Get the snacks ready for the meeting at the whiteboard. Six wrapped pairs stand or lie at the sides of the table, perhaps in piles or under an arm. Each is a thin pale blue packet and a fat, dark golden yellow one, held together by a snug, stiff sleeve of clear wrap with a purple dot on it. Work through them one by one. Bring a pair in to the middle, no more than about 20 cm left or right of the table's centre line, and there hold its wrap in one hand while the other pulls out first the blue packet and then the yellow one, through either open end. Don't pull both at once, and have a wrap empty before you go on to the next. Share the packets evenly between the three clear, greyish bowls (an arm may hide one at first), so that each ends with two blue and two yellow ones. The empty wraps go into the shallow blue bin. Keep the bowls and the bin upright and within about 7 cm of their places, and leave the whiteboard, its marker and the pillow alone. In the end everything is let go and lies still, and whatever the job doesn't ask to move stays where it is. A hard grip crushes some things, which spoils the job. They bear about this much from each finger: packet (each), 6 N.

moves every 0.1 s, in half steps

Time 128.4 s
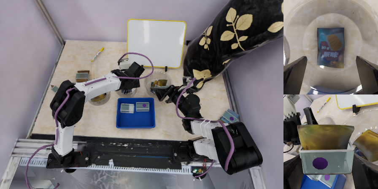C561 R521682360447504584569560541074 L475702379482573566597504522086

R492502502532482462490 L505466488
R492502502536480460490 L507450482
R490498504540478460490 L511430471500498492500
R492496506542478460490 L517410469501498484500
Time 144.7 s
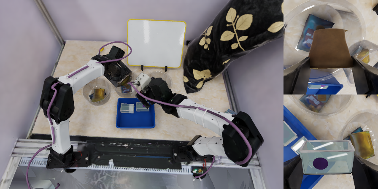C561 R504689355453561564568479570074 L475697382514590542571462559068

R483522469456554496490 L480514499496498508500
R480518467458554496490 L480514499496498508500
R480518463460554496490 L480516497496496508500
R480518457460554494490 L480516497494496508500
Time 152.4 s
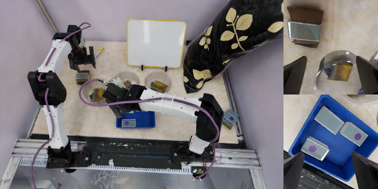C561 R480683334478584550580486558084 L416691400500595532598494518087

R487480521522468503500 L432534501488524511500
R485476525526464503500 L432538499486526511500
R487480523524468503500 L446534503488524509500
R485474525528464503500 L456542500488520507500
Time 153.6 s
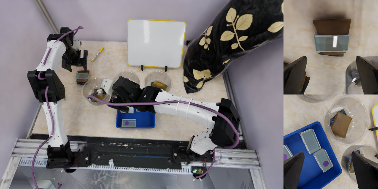C561 R478672345449566556536457583084 L403698402497596527600502502087

R465462526536446508500 L500516494
R469470519530458509500 L500512496
R469472515526462509500 L500506498
R469476512524466509500
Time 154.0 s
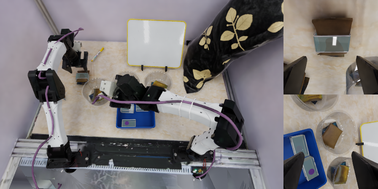C561 R476669348441560554522448582084 L403700401498597525600502502087

R473478513522470509500
R473482513519474511500 L500496502
R473486513517478511500 L500496502
R471490511515480511500
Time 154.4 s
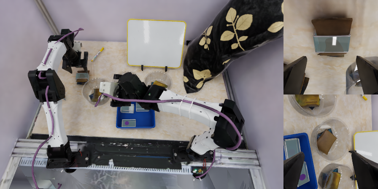C561 R474668350435556551513441580084 L403700401498597525600501502087

R474494507510484510500
R478498503506488510500
R482502503504492508500
R484504503502494508500
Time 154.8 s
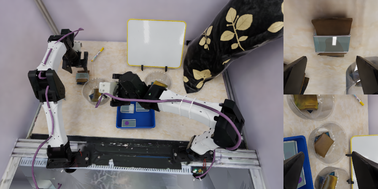C561 R472666351433554551511439579084 L403700401498597525600501502087

R486504503502494508500
R486504503502494508500
R488504501502494506500
R490502500502496506500
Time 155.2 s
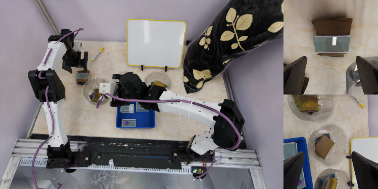C561 R472667351431552550510439579084 L403700401498597525600501502087

R490498500
R494498502
hold
hold
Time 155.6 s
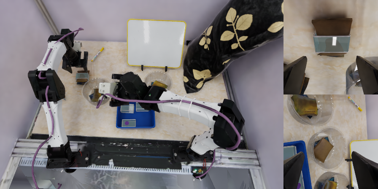C561 R470666351429550549511438578084 L403700401498597525600501502087

R502506500
R502506500
R502506500
R502504500
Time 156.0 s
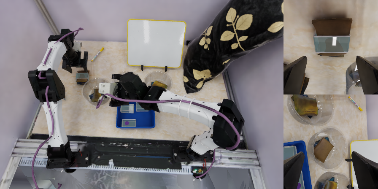C561 R470667351429550549511438578084 L403700401498597525600501502087

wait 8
L500514492
L501528484
L501540482
L501532488
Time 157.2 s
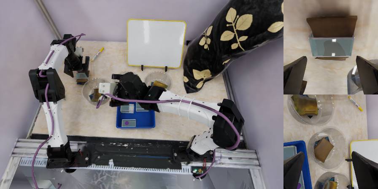C561 R470667351429550549511438578084 L403708398498598520600501502087

L500514506510500502500
L499508512514500501500
L498496510512500501500
L500498506510500502500
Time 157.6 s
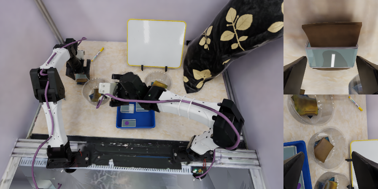C561 R470667351429550549511438578084 L403714398498598521600501502087

L498496506508500502500
L500500500506500502500
L500500498
L500502496
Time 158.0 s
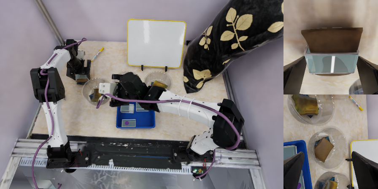C561 R470667351429551549511439578084 L403716399498597523600501502087

L500504496
L500502494
L500502494
L500500496
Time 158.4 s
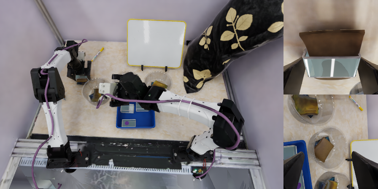C561 R470667351429551549510439578084 L403717399498597524600501502087

L500500496
L500500496
L500500494
L500498494
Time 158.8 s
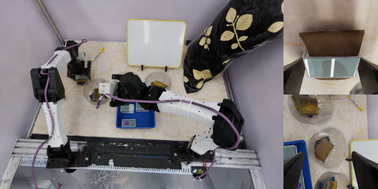C561 R470667351429551549510439578084 L403717399498597524600501502087

L500500494
L500500494
L500500496
L500500494
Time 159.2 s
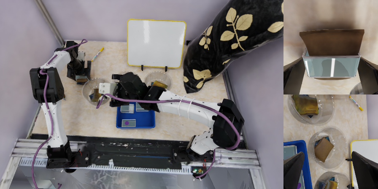C561 R470667351429551549510439578084 L403717399498597526600501502087

L500500496
L500500496
L500500496
L500500496
L500500496
L500500496
L500500496
L500500496
L500500496
L500500496
L500500496
L500500496
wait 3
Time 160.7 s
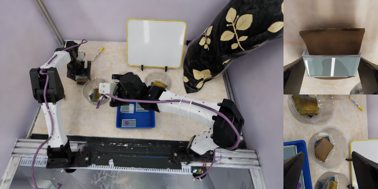C561 R470667351429551549510439578084 L403717398498597525600501502087

hold
hold
hold
hold
L502500502502500500460
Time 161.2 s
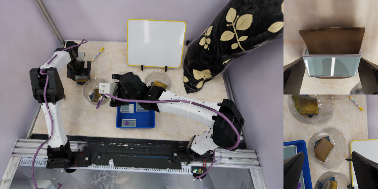C561 R470667351429551549510439578084 L403717398498597525600501502081

L502498502502500500460
L500498502502500500460
L500498502502500500460
L500486502502500500460
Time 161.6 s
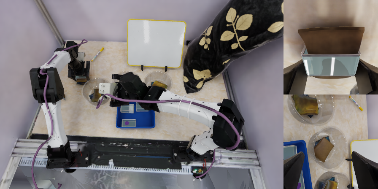C561 R470667351429551549510439578084 L403717398498597525600501503074

L500476502502500500460
L500456510502494498490
L501438518504488496490
L504426538506476490490
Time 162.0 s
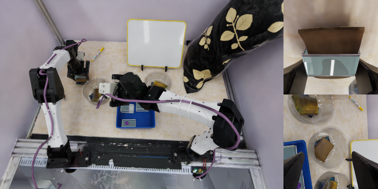C561 R470667351429551549510439578084 L404715397498598522600501503074

L505426560511464483490
L511448560509454480490
L516472543501448474490
L523486525497446470490
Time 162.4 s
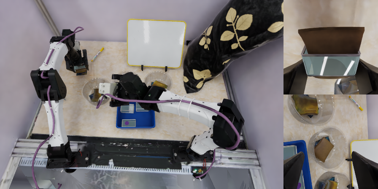C561 R470667351429551549510439578084 L405704407498596529597495522074

L529482521496444466490
L541470516500444466490
L551458518502444466490
L566450507504446466490
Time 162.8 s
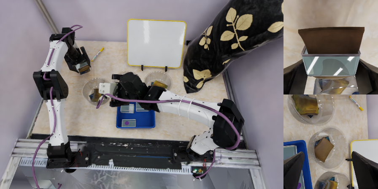C561 R470667351429551549510439578084 L409702407502596526589487543074

L580440500504448464490
L572442501507460470490
L582422496515466471490
L586406492521468471490
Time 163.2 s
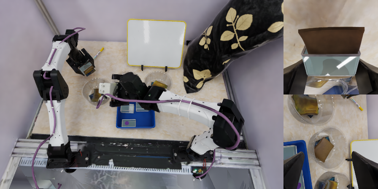C561 R470667351429551549510439578084 L418701402506598520575482564074

L576406490521470473490
L578404492523470473490
L578414492525472473490
L564436493521478475490
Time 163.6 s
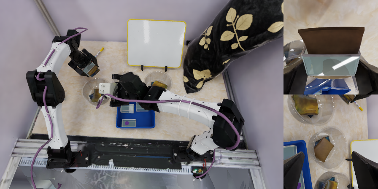C561 R470667351429551549510439578084 L427694394510597523564476573074

L567442483519478473490
L567440483523478471490
L556446489521482473490
L561442483523482471490
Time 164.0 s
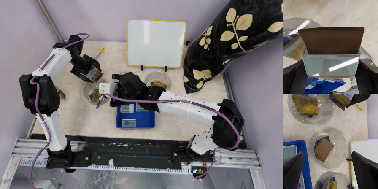C561 R470667351429551549510439578084 L433692386514596524555472579074

L563442483526482467490
L554452489523486471490
L557452483522484467490
L561450487526482463490
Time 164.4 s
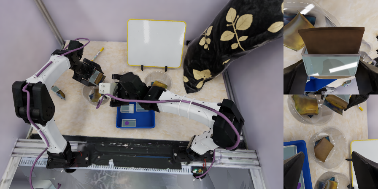C561 R470667351429551549510439578084 L438691378519594528546466582074

L565458471526480455490
L568454463526480449490
R492504506 L567444481530482447490
R484510511 L564440493532484446490
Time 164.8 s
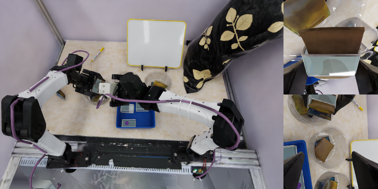C561 R470668351430551549510439578084 L443692365529589534531458585074

R477514517 L558436507532488450490
R469508521 L555436513530492455490
R465496526504500506500 L549436520526498463490
R461482530506500510500 L545436524525500469490
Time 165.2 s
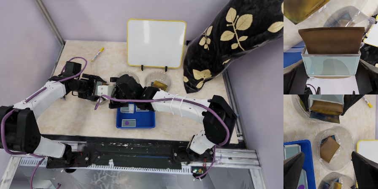C561 R468676352432557547507441580084 L447690362538583541519450585074

R465466528509502512500 L539442526523502475490
R465462528509502514500 L533448524519504479490
R467464526509500514500 L529452525517506481490
R467468526507500512500 L527452525517506483490
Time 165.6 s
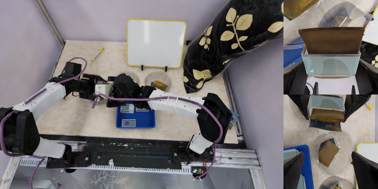C561 R466676354432556548507441580084 L449689362540581542516448584074

R471470523507500512500 L527454525517506483490
R471470525507500512500 L525454525517506485490
R471468523507500512500 L523456523517506485490
R469470523507500512500 L519462521516504489490
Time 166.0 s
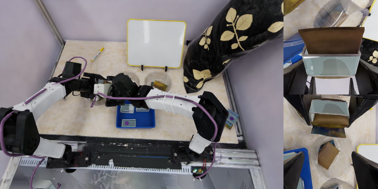C561 R464678356432556548508441580084 L450687363544579543515446583074

R471466521507500512500 L513470517512502493490
R477464517507500512500 L507478514508500498490
R481462515507500512500 L502484508
R481460515509500512500 L498492504
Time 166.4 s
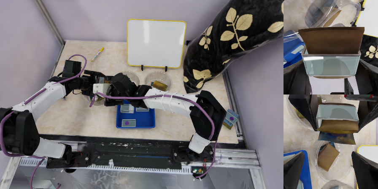C561 R463679356433556548508441580084 L452684365547575547514441580074

R481460515507500512500
R483462515507500512500 L496502500
R485466513506500510500 L496504500
R490480506504500506500 L498504500
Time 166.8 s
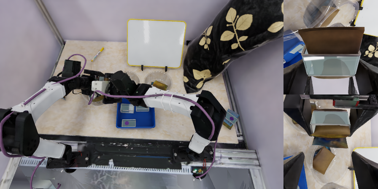C561 R461674358430552550511439579084 L452683366547574548514440579074

R496492502 L498506498
L496506498
L496508498
L498506498
L498506498
L498506498
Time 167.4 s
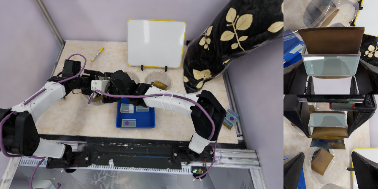C561 R461673358430551550511439578084 L452683366547574547514441579074

L498506498
L498504500
L498504500
hold
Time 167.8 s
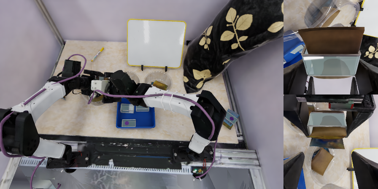C561 R461673358430551550511438578084 L452683366546575547514441580074

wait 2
R498504500500498502500
R496504504
R492508506498498506500
R490508510498498508500
R487508513498500508500
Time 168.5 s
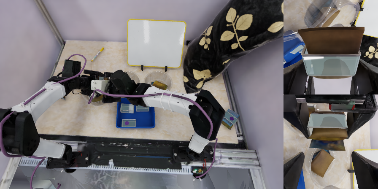C561 R460674359429550549511439578084 L452683366546575547514441580074

R484508511498500510500
R484508509498500508500
R484504509500500508500
R484502511500500506500
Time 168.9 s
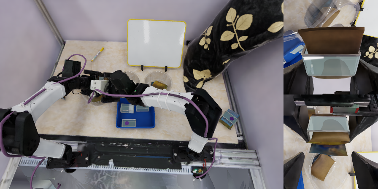C561 R458677360428550549511439578084 L452683366546575547514441580074

R486500509500500506500
R486498509498500506500
R488496509500500506500
R490494508500500506500
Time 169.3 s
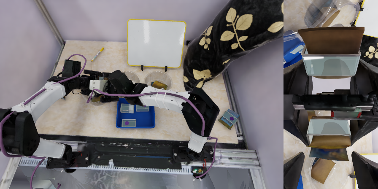C561 R457678361428550548511439579084 L452683366546575547514441580074

R494494506500502506500
R496494504
R496494504
R496494504
R496494504
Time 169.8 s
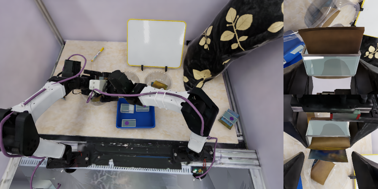C561 R456677362428549549511439578084 L452683366546575547514441580074

R498496502
hold
hold
hold
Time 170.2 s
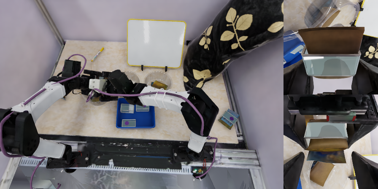C561 R455677362427548549513439578084 L452683366546575547514441580074

hold
hold
hold
R502504498498500498477
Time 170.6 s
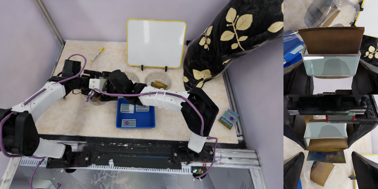C561 R455677362427547549514439578080 L452683366546575547514441580074

R502504498498498498477
R502504498498498498484
hold
hold
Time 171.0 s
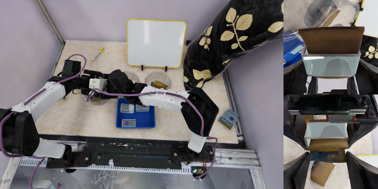C561 R455677362427548549513440579063 L452683366546575547514441580074

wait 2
R504502498
R506498496
R510498494
R514494491
R519490487
R523488485
R529484481
R533482478
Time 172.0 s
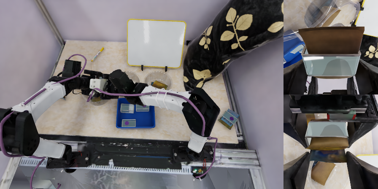C561 R457676361427548548513440579063 L453683365547575547514441580074

R533480478
R533480480
R533480480 L496502502
R533480480 L496502502
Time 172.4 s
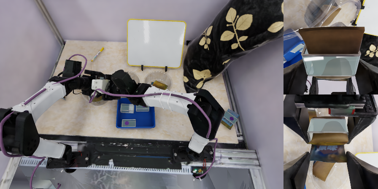C561 R459675359426549547512441580063 L453683365548575546515441580074

R533480480 L496502502
R537476480 L496502502
R539474478 L496502502
R539474478
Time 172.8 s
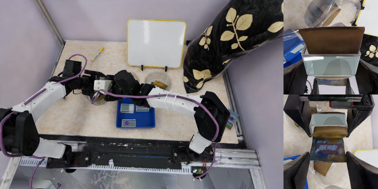C561 R462673357426549547511441580063 L453683365547575547515441580074

R535478480
R531482483
R523490487
R523490487
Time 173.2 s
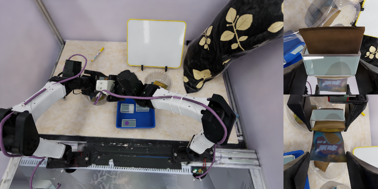C561 R465670355426549547512441580063 L452683365546575547515441580074

R523490487
R527488485
R525486485
R521488487
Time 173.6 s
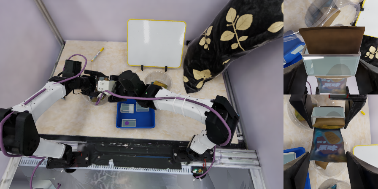C561 R467669354426549547512441580063 L452683365546575547515441580074

R516492491
R514498493
R514498493
R514498493
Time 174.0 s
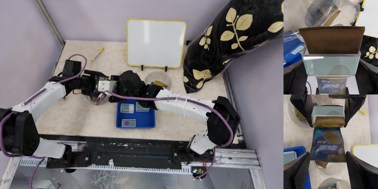C561 R468669353426549547512441580063 L452683365546575547515441580074

R512496495
R506494500
R502494500
hold
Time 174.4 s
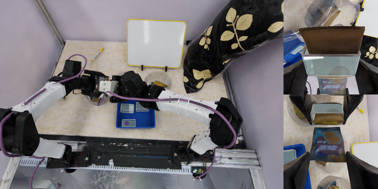C561 R469668353427548548513440579063 L452683365546575547515441580074

hold
hold
hold
R510502504496502502500 L496504504506506502490
R520502505492502504500 L492508510512508505490
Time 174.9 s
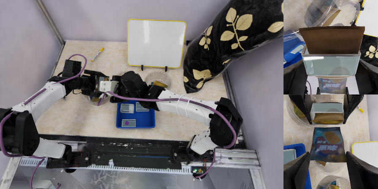C561 R470669353427549548513440579063 L452683366547575547515441579074

R529514521482504507500 L493514514523516515490
R532522533472504509500 L495518516531524521490
R526534541465504512500 L499518516537530526490
R518544539459502512500 L499516518541530530490
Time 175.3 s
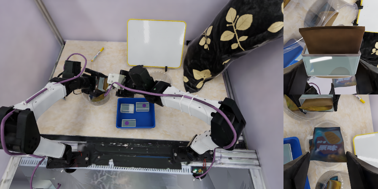C561 R476670359428550549519446582063 L452685367547572551524435572074

R506552536457500514500 L499514520546530532490
R500556536455498514500 L499514520546530534490
R494546540457498518500 L499512522548530536490
R492534542459498520500 L501510522548530536490
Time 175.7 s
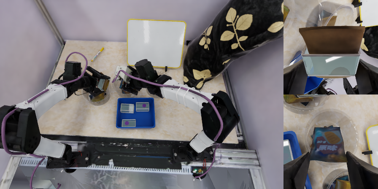C561 R481679366429556542525464590063 L451687369547568557540427555074

R488528545459498520500 L503510522548530536490
R488528543459498520500 L505508520550530538490
R488538541459498520500 L505506520548528536490
R490546535461496518500 L505504518546526534490
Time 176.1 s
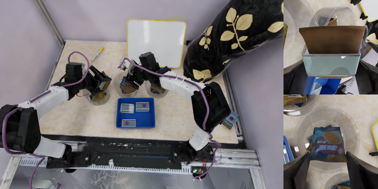C561 R482684375426557536531481593063 L451689371546563562556425534074

R487542523467496514500 L503500518539520528490
R485538513475494511500 L503498518537518526490
R480530505482494511500 L503496516535514524490
R482526505486494511500 L505496514531514523490
